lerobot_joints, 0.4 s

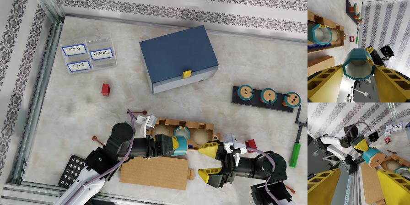R joints 22 72 26 38 -68 33, 213 -56 212, 2 100 -7, 76 -6 -65, 77. L joints -28 75 35 14 50 -72, 246 36 182, 17 -94 -29, 9 -28 95, 58. Camera 188 83 946, 24 3 -97, 13 -99 0
{"right_j1.pos": 21.8, "right_j2.pos": 72.5, "right_j3.pos": 25.9, "right_j4.pos": 37.7, "right_j5.pos": -67.6, "right_j6.pos": 33.2, "right_grip.pos": 83, "left_j1.pos": -27.7, "left_j2.pos": 75.0, "left_j3.pos": 34.8, "left_j4.pos": 14.2, "left_j5.pos": 49.9, "left_j6.pos": -71.8, "left_grip.pos": 62}

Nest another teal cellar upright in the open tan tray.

{"right_j1.pos": 21.8, "right_j2.pos": 72.5, "right_j3.pos": 25.9, "right_j4.pos": 37.6, "right_j5.pos": -67.6, "right_j6.pos": 33.1, "right_grip.pos": 84, "left_j1.pos": -30.8, "left_j2.pos": 76.2, "left_j3.pos": 47.8, "left_j4.pos": -20.5, "left_j5.pos": 32.0, "left_j6.pos": -68.9, "left_grip.pos": 18}
